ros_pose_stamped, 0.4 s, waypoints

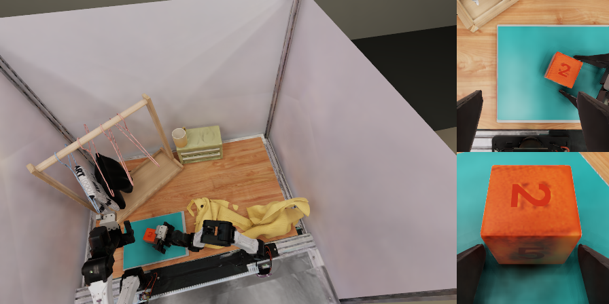R 192 207 34, 40 89 -21, 91 -41 0, 87. L 173 304 282, 76 0 -65, 0 -100 0, 87. Camera -198 -96 1334, 54 -12 -83, -22 -98 0
right_pose: {position: {x: 0.1916, y: 0.2075, z: 0.0342}, orientation: {x: -0.654, y: -0.422, z: -0.527, w: 0.340}}
right_gripper: {position: 0.0871}
left_pose: {position: {x: 0.1727, y: 0.3038, z: 0.2819}, orientation: {x: -0.907, y: -0.002, z: -0.421, w: 0.001}}
left_gripper: {position: 0.0872}

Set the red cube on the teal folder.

right_pose: {position: {x: 0.1784, y: 0.1490, z: 0.1142}, orientation: {x: -0.642, y: -0.414, z: -0.542, w: 0.351}}
right_gripper: {position: 0.0873}
left_pose: {position: {x: 0.1723, y: 0.3038, z: 0.2816}, orientation: {x: -0.909, y: -0.001, z: -0.418, w: 0.000}}
left_gripper: {position: 0.0875}
